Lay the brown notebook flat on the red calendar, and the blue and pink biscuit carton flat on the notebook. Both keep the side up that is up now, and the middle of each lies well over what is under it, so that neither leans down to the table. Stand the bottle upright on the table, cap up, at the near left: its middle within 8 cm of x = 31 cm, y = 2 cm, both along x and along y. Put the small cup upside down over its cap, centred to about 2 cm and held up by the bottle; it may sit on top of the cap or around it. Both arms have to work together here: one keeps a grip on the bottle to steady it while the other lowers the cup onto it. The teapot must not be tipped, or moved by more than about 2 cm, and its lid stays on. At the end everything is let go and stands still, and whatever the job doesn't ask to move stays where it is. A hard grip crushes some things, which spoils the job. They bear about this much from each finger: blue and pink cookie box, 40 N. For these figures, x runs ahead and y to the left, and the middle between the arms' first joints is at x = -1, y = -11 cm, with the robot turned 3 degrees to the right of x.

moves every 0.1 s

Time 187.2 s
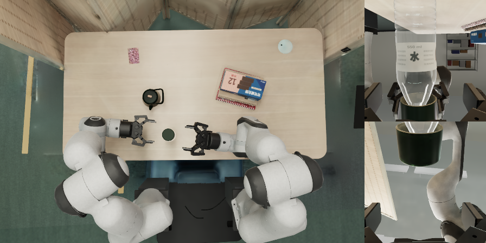C587 R501783251408462512487501401085e573692221 L470808257599513490510498599085e435694217

R507487501 L492483492498503501500
R506488500 L494485491498502501500
R506489500 L495486491498502501500
R505489500 L496487490497502501500
R505490501 L496487490497502501500
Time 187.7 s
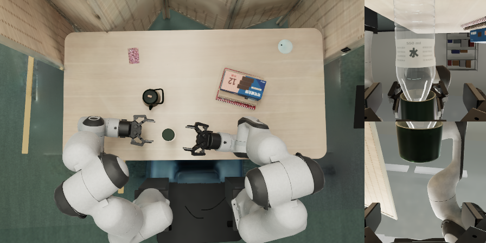C587 R502782251408462512487500401085e574691220 L469807257599514490510498599085e435693216

R505490501 L496487490497502501500
R503493500 L497488492
R501497499 L498491494
L500495495
R498502499 L502499496
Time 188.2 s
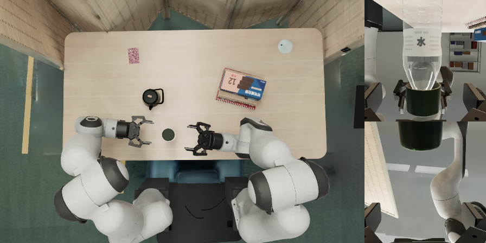C587 R503779251408462512487500401085e575688217 L467804255598514488512501599085e436691214

R498503500 L502502497
R498502501 L502503499
R498502501 L500503501
R498502501 L500503502
R498502501 L500503502
R499502501 L500503502
R499502502 L500503502
R500502502 L500503502
R500502502 L500503502
R500502502 L500503502
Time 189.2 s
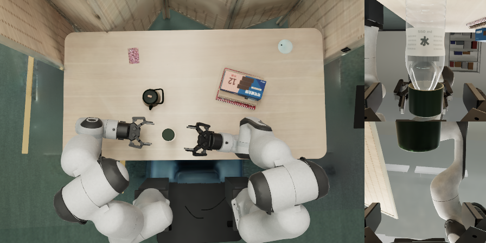C587 R503779250408462512488499401085e575688217 L468804254598514488512501599085e436691213

R500502502 L500502502
R500502502 L500502502
R500502502 L500502502
R500502502 L500502502
R500502501 L500502502
R500502501 L500501502
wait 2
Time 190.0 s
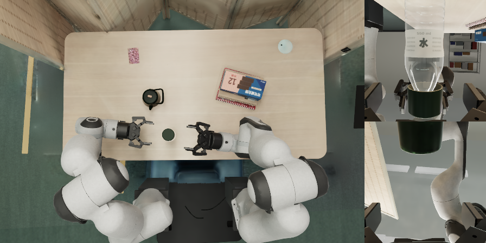C587 R503780251408463512487499401085e575689218 L467804254598515488512501599085e436691214

hold
hold
hold
hold
hold
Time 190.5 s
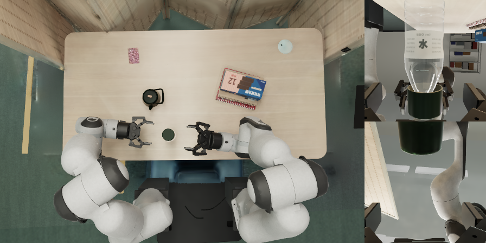C587 R503780251408463512488499401085e575689218 L468805254598514488512501599085e436691214

hold
hold
hold
hold
hold
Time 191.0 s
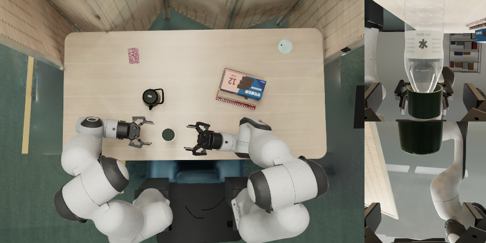C587 R503780251408462512488499401085e575689218 L468805254598514488512501599085e436691214

hold
hold
hold
hold
hold
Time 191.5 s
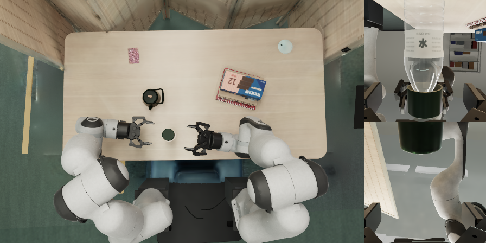C587 R503780251408462512488499401085e575689218 L468804254598514488512501599085e436691214

done
